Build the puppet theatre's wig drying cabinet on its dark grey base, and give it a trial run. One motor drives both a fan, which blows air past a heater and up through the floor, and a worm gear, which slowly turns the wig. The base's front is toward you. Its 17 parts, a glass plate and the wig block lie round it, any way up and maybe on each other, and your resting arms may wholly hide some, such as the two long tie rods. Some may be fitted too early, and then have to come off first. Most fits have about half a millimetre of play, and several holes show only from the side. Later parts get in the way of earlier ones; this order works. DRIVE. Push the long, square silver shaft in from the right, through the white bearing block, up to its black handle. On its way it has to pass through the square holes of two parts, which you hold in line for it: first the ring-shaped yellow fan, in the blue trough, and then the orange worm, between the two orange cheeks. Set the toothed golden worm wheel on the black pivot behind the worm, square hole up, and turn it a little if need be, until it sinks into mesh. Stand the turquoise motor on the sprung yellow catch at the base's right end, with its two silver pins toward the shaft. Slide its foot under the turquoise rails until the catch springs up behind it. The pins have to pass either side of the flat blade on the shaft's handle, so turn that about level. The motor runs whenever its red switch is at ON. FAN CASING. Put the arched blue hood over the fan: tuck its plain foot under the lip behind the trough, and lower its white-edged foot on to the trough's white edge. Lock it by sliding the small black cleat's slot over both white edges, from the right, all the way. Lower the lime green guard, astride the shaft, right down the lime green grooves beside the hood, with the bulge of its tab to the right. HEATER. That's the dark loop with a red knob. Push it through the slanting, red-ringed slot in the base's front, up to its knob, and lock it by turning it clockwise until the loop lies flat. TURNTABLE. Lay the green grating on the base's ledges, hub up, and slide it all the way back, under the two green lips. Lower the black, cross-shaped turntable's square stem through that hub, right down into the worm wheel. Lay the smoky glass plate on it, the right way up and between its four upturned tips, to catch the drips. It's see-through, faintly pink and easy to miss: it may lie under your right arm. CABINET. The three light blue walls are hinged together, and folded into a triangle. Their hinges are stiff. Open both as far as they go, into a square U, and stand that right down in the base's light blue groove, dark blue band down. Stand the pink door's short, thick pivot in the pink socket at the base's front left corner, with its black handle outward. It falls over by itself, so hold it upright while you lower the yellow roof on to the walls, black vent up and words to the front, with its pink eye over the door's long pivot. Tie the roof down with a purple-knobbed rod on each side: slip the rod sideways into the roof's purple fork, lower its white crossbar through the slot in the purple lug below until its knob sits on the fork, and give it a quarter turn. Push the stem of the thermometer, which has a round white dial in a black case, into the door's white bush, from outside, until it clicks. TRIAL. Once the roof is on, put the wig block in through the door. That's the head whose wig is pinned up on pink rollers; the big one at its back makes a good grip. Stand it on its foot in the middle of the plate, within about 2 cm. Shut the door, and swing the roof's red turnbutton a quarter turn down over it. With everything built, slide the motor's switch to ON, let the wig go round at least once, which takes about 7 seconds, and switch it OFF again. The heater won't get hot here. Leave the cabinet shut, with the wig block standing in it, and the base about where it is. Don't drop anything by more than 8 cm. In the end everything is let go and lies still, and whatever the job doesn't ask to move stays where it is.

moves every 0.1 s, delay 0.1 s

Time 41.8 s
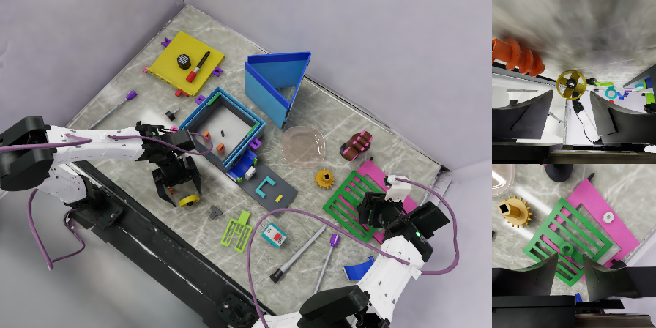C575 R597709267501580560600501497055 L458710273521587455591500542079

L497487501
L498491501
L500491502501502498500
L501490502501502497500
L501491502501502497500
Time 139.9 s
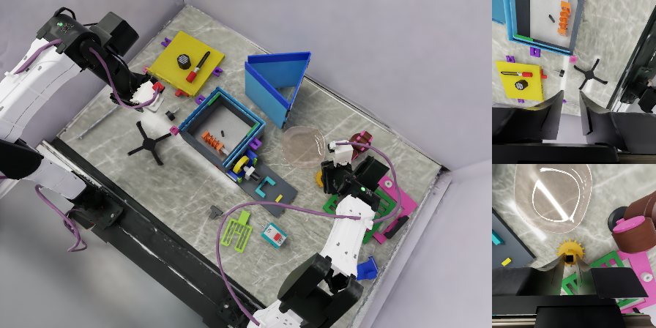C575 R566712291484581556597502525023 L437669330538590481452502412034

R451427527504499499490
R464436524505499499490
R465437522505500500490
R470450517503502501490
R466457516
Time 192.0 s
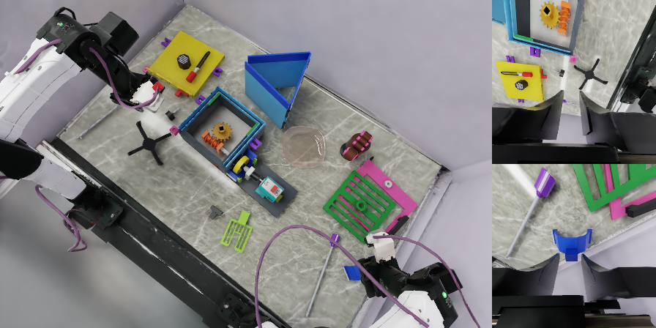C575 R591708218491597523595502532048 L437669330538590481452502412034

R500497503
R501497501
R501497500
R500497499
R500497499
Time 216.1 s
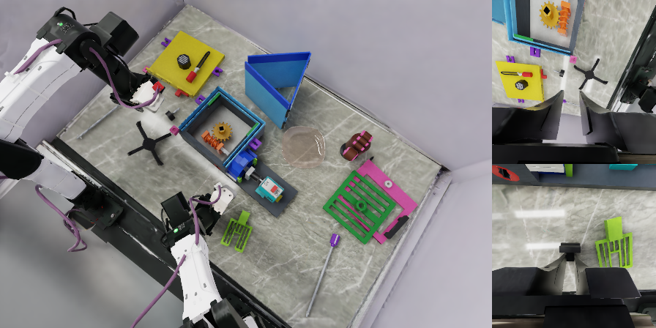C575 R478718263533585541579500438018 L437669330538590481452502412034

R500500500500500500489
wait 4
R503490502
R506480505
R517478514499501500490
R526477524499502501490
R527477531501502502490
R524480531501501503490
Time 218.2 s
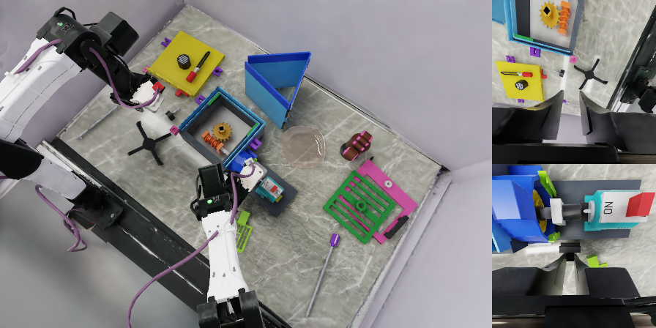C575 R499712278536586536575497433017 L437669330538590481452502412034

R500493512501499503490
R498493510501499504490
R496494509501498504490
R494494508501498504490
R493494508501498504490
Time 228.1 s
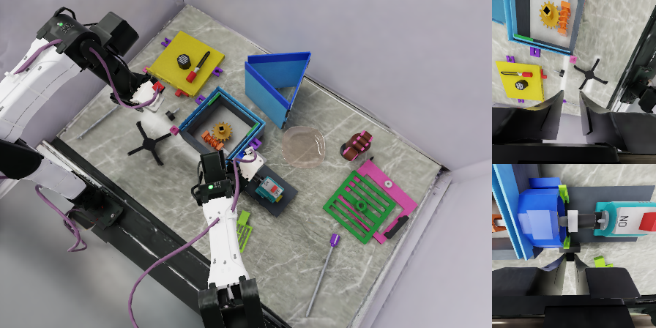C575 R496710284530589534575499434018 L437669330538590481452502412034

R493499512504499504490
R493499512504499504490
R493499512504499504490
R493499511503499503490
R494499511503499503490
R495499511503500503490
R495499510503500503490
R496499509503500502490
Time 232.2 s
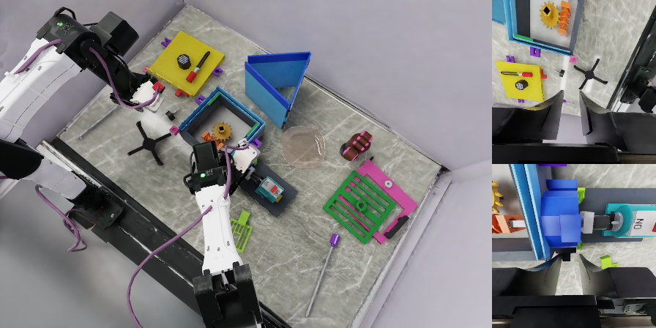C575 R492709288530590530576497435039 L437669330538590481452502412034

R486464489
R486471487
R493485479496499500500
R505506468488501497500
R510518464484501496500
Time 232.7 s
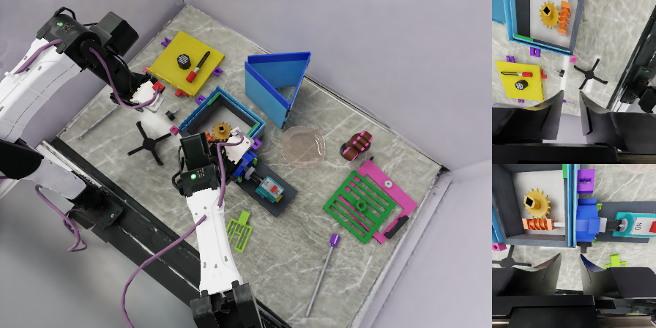C575 R486694295524586544577511437040 L437669330538590481452502412034

R511520464484501495500
R511520463484501495500
R511519464484501495500
R511519466485500495500
R509515470486500496500
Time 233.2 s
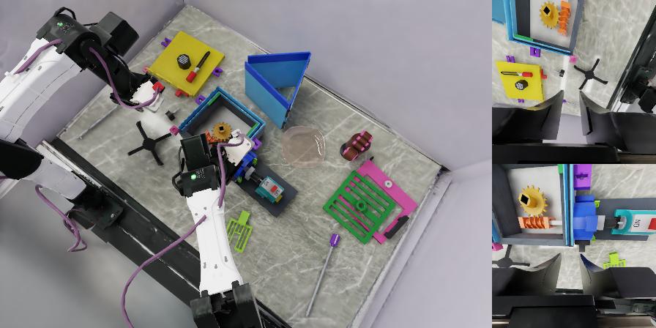C575 R486696293525588541576509436040 L437669330538590481452502412034

R507510477490500496500
R505504485493500497500
R503503491496500498500
R502501495
hold
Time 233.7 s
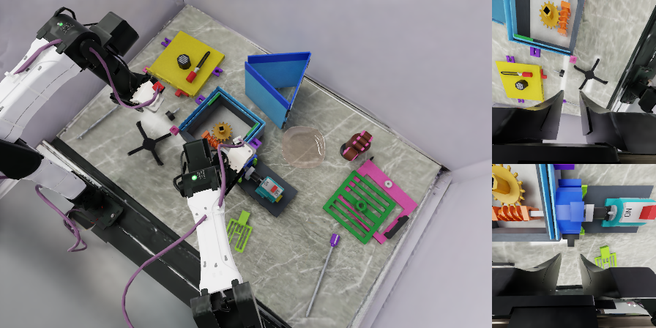C575 R488699286527591532576500435040 L437669330538590481452502412034

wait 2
R500499502
R500499502
R500499502
R500499502
R500499502
R500499502
R500499502
R500499502
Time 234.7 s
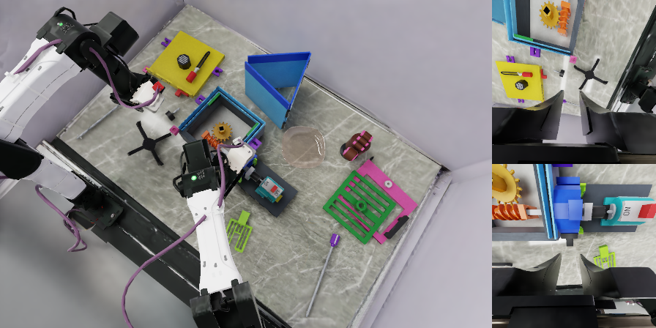C575 R488699285528591531576499435040 L437669330538590481452502412034

R500499502
R506503490499496502529
R513506479497493503529
R519508468494489504521
R521505466494486506500
R521503469495485508500
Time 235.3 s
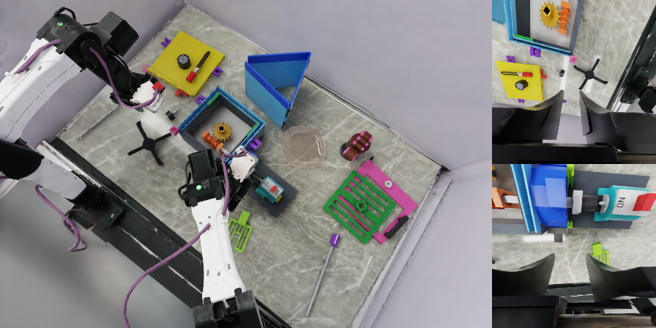C575 R492702277527592528579495439069 L437669330538590481452502412034

R513503479497488507500
R508504482497488507500
R506504485497488506500
R507506482496488506500
R507504483496489506500
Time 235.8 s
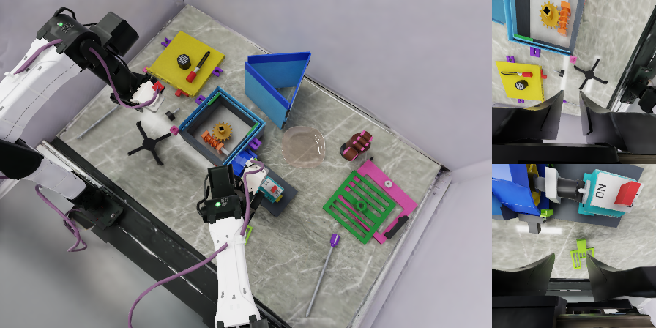C575 R498704267520595525586496449069 L437669330538590481452502412034

R506502488498492506500
R504502491498492505500
R502502492499493505500
R502502493499494505500
R503502493499495505500
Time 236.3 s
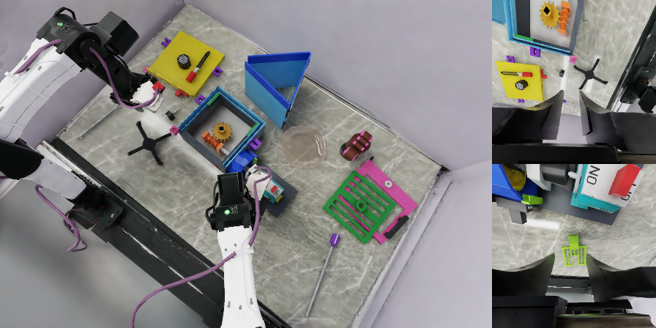C575 R501705262516596523589496455069 L437669330538590481452502412034

R503501493499495505500
R503502493499495505500
R501501495499495505500
R499500498500496504500
R498500501500497504500
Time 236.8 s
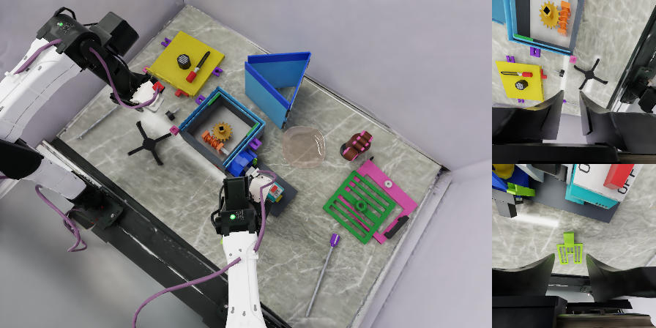C575 R503706259514597522591496458069 L437669330538590481452502412034

R497500501500498504500
R497500501500498504500
R497500501500498504500
R498500501500498503500
hold
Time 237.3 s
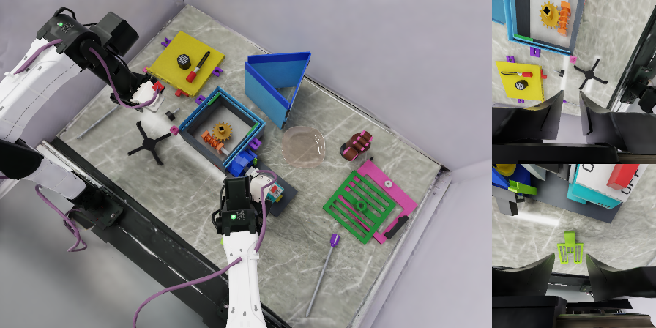C575 R502706259511597522591498460069 L437669330538590481452502412034

hold
hold
hold
hold
hold
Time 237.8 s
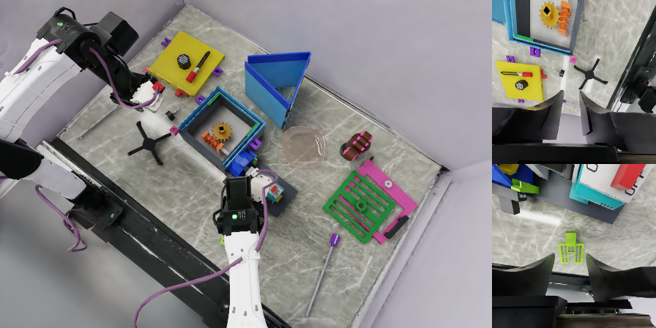C575 R502706259510597522592500461069 L437669330538590481452502412034

R501510503500501500476
R502518505500502500476
R502519505500502500482
R501524503
R501524503
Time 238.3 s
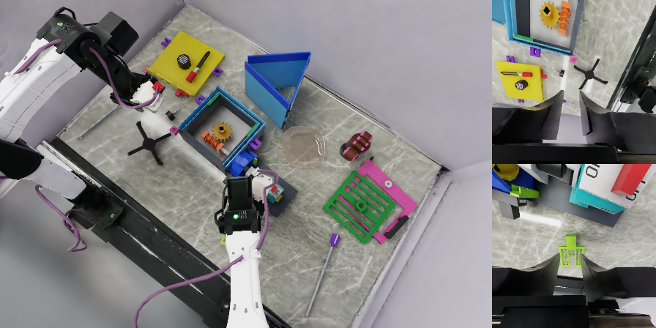C575 R502708260510597524592501460046 L437669330538590481452502412034

R500524503
R501520502
R501518502
R501517501
R501517500
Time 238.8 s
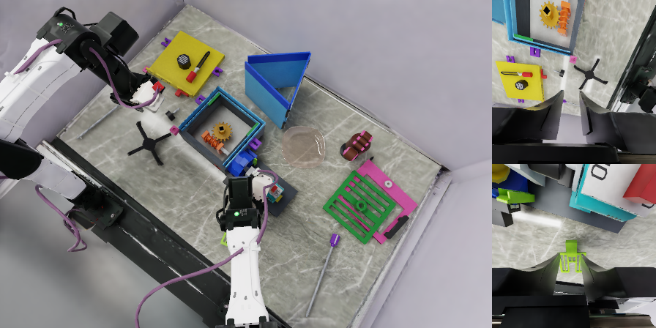C575 R503713262510597524592501460045 L437669330538590481452502412034

R500518499
R500518499
R500516499
R501513498
R501511497
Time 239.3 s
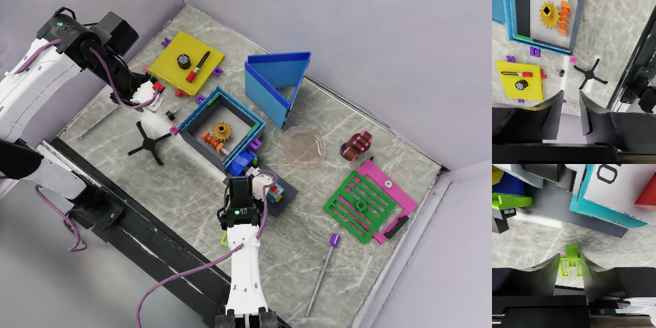C575 R503717262510597524592501460045 L437669330538590481452502412034

R501509497
R500509496497500500500
R500509496497500500500
R500508496497500500500
R500505497
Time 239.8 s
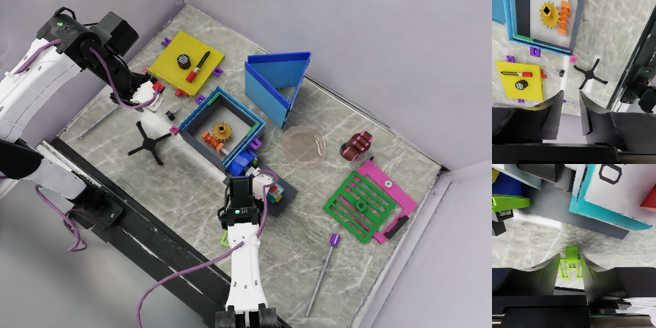C575 R503718262510597523591501460045 L437669330538590481452502412034

R500502499
hold
hold
R500500500500500500466
R500500500500500500466
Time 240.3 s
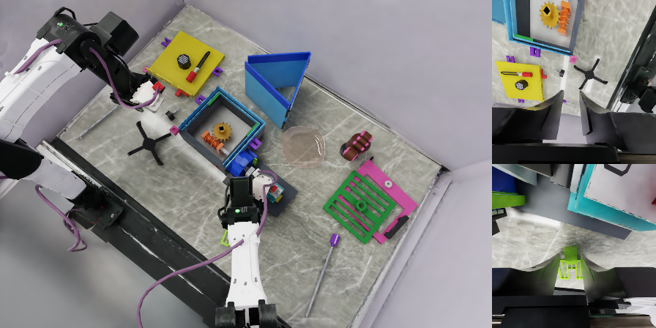C575 R503719262510597522591500459040 L437669330538590481452502412034

R500500500500500500476
R500500500500500500486
R500500499500500500486
R500500499500500500486
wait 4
R500494498500496500490
R501488496500491500490
R502489493500484499490
R503489490500478499490
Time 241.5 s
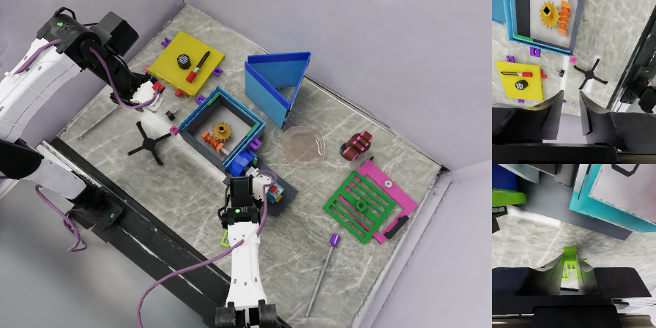C575 R503719262508597522593500463026 L437669330538590481452502412034

R503490488500474499490
R503490489500471500490
R503491491501470500490
R502492491501470500490
R502492491502470500490
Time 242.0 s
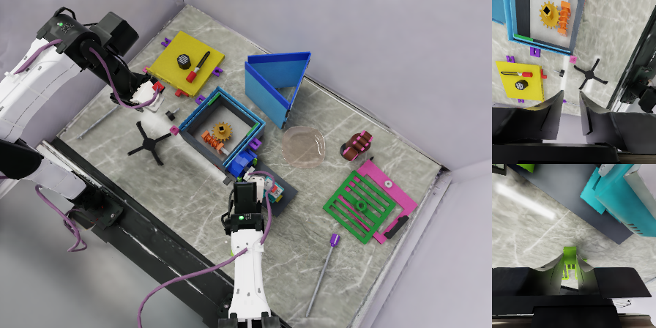C575 R504718257502598522600500491026 L437669330538590481452502412034

R501492492502469500490
R502492493502469500490
R501491494502469500490
R501492492502469500490
R501492490502469500490
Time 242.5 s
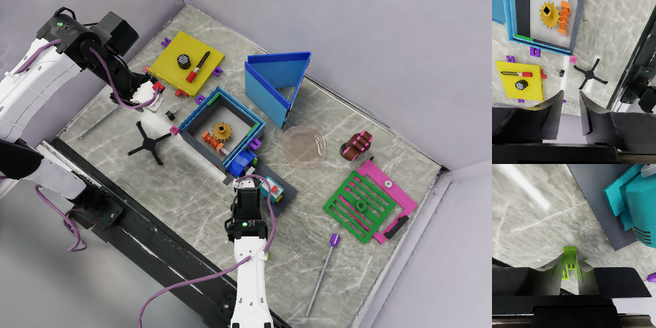C575 R505718254496597522598499522026 L437669330538590481452502412034

R501493489501469500490
R501493489501469500490
R501494490500471501490
R500494489500472501490
R500495490500476501490
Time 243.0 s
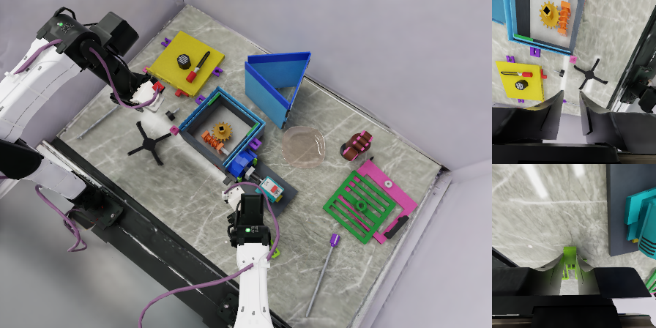C575 R507718250488597520583499556026 L437669330538590481452502412034

R498496491500480501490
R498499494500486501490
R497501496500491501490
R497503497500494502490
R497502499501497502490
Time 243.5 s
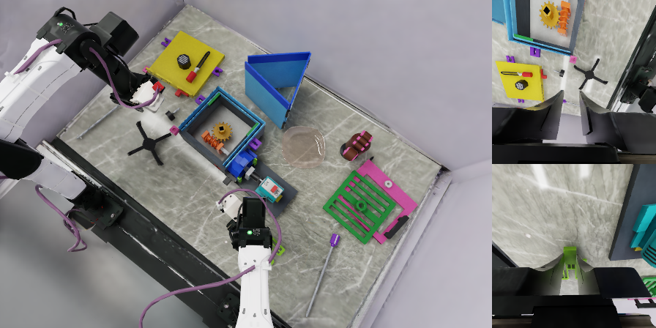C575 R507719247485597517572499570026 L437669330538590481452502412034

R497501499
R497501499
R497501499
R497501499
R497501499
R497501499
R497501499
R497501499
R497501499500498501520
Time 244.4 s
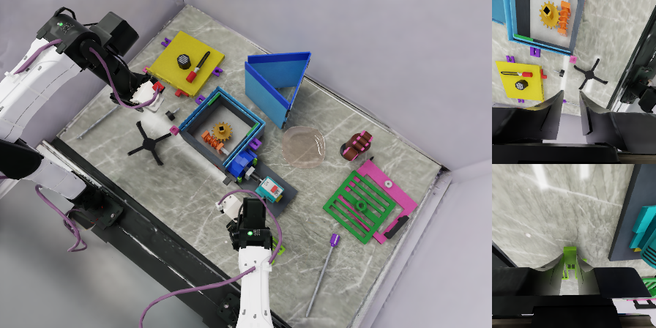C575 R507719247485597517571498571026 L437669330538590481452502412034

R497501499500498501520
R497501499500499501518
R498499502
R498498502
R499498502
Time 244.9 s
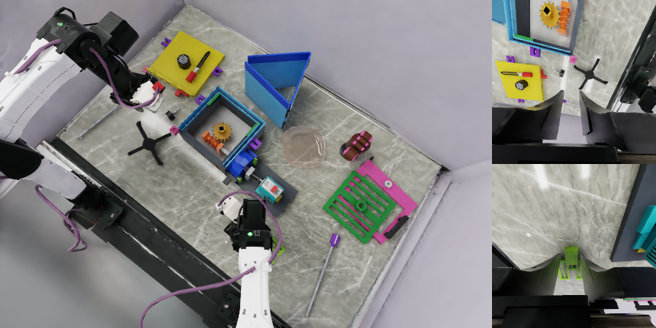C575 R507720247484597517570499571044 L437669330538590481452502412034

R499498502
R499498502
R500498501
R500493502498500498500
R501489501496500495500
R502489501491501490500
R502493500486501484500
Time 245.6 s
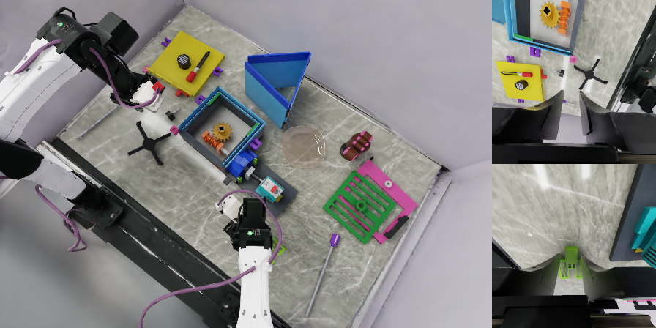C575 R507719247484597517570499571044 L437669330538590481452502412034

R503499495481502480500
R506501491479503478500
R509499489479504477500
R511496489480505476500
R511495489481504476500
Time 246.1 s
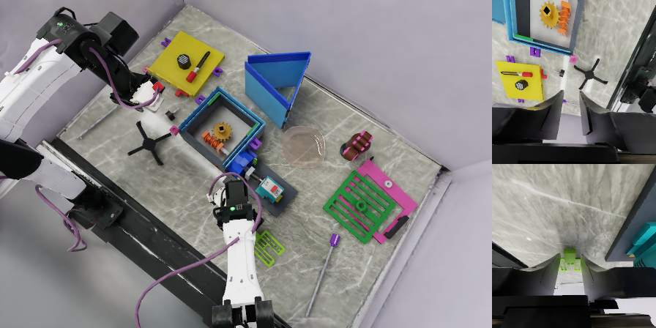C575 R506719249500600500568501573044 L437669330538590481452502412034

R510494488482503476500
R510493488484503479500
R510492488486503481500
R510491489490502485500
R509491490493501489500
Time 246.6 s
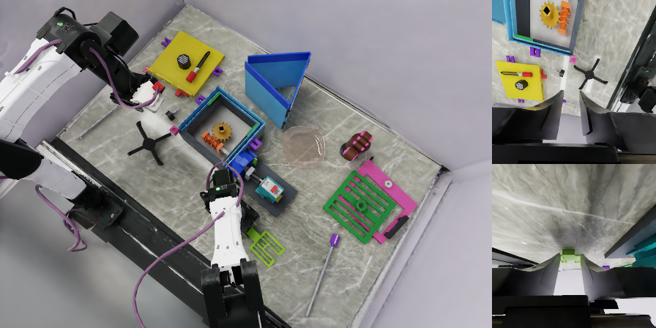C575 R506720250519596482570500572044 L437669330538590481452502412034

R507492491495501491500
R506492493496500493500
R505493495496500493500
R505494495496500494500
R504495496497500495500
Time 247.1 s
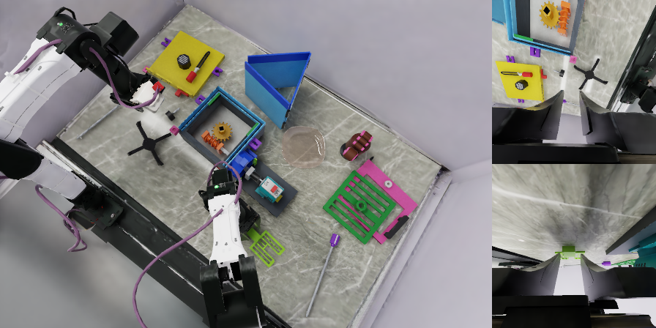C575 R508719248524595478571499571045 L437669330538590481452502412034

R503497496498500496500
R502498497
hold
hold
hold
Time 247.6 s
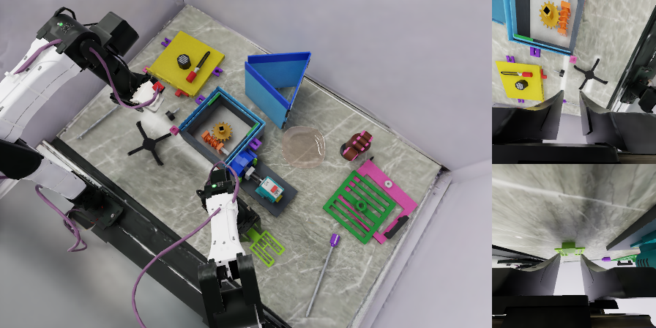C575 R509717247529593475570497571045 L437669330538590481452502412034

hold
R499504501
R498507501500500502500
R498508501
R497510502
R496511502
R496512502
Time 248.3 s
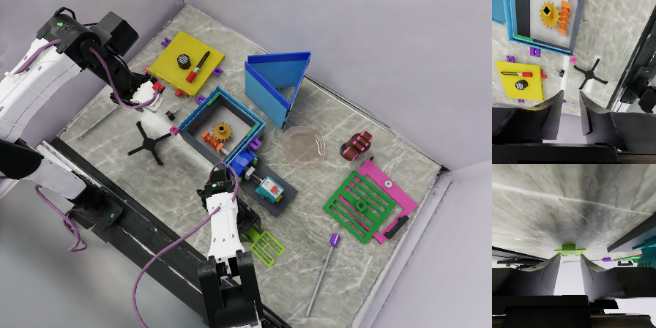C575 R509718247529592474570498571045 L437669330538590481452502412034

R496510502
R496508501
R497506500
R497505499
R497505499
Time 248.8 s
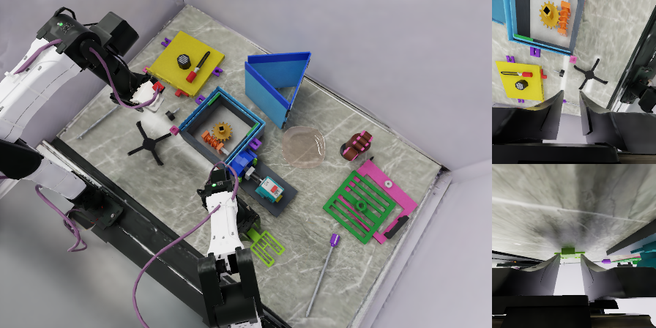C575 R508720247529592475570497571045 L437669330538590481452502412034

R497505498
R498504497
R499502497
hold
hold
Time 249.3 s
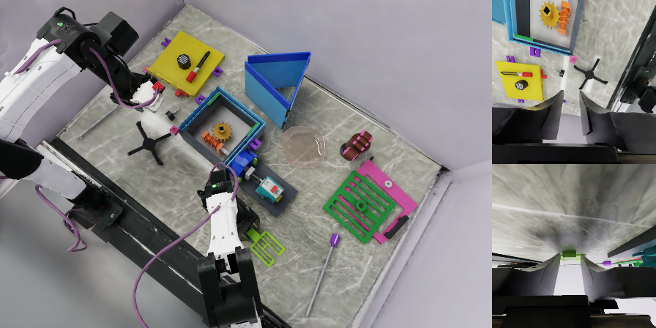C575 R508721247528593475570498571045 L437669330538590481452502412034

R500500500499500500466
R500499500499500500466
R501499500499500500476
R501499500499499500486
R501499500499500500486
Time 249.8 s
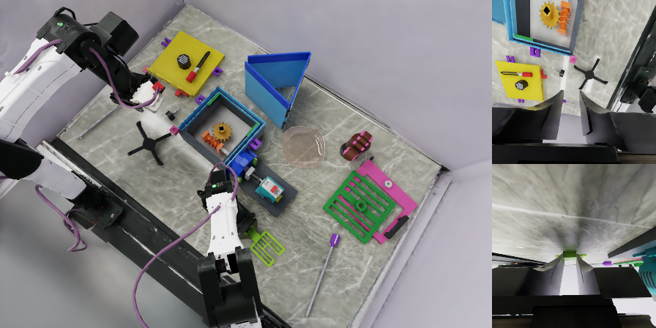C575 R507721247527593475571498571026 L437669330538590481452502412034

R501499500499500500486
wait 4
R500486501501500501490
R500473502
R500452509507499506490
R500434515513499510490
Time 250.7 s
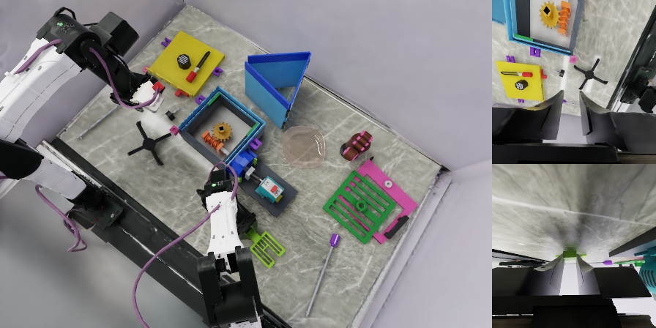C575 R507720247527592473571500571026 L437669330538590481452502412034

R500420519518498513490
R502415520519498515490
R501418517517498515490
R500422514515497515490
R499425512515497515490
